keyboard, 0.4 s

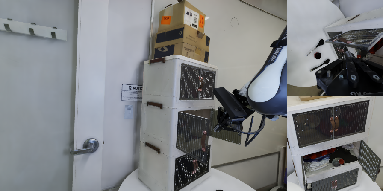R 319 151 578, -24 77 59, -14 -63 77, 0. Camera 628, 0 4 100, 100 -5 0

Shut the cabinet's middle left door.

> a43 s8 q5
